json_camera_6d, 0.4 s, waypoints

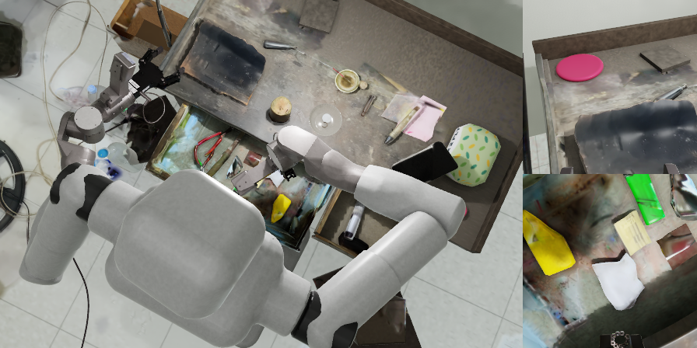R 55 -15 1226, -2 16 99, -50 -86 13, 14. L -233 -287 1151, 66 -64 39, 72 69 -8, 70. Camera 1259, 0 -15 -99
{"right": {"position": [0.055, -0.015, 1.226], "rotation": [-0.867, 0.490, -0.094, -0.498, -0.857, 0.134], "gripper": 0.014}, "left": {"position": [-0.233, -0.287, 1.151], "rotation": [0.215, -0.336, -0.917, 0.721, 0.687, -0.083], "gripper": 0.070}}

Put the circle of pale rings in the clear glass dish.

{"right": {"position": [0.139, -0.115, 1.233], "rotation": [-0.873, 0.482, -0.073, -0.488, -0.864, 0.128], "gripper": 0.006}, "left": {"position": [-0.233, -0.287, 1.151], "rotation": [0.215, -0.336, -0.917, 0.721, 0.687, -0.083], "gripper": 0.070}}
